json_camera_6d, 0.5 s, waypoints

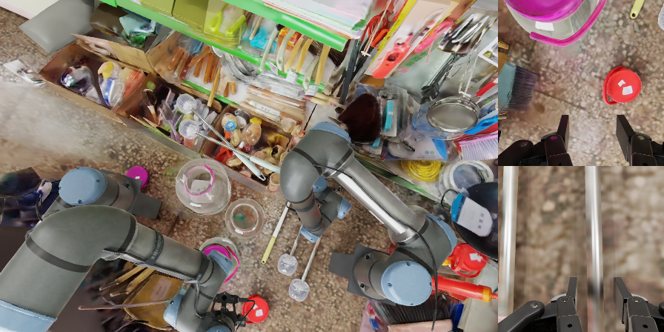R 277 252 1454, -1 60 80, -90 -36 26, 35. L -80 516 1036, 0 24 97, 100 6 -1, 46. Camera 1509, 0 -24 -97
{"right": {"position": [0.277, 0.252, 1.454], "rotation": [-0.444, 0.713, -0.542, -0.896, -0.358, 0.263], "gripper": 0.035}, "left": {"position": [-0.080, 0.516, 1.036], "rotation": [0.059, -0.969, 0.238, 0.998, 0.058, -0.010], "gripper": 0.046}}

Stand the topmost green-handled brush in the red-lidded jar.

{"right": {"position": [0.278, 0.211, 1.287], "rotation": [-0.444, 0.714, -0.542, -0.896, -0.358, 0.262], "gripper": 0.035}, "left": {"position": [-0.024, 0.355, 1.081], "rotation": [-0.239, -0.967, 0.089, 0.961, -0.222, 0.165], "gripper": 0.046}}
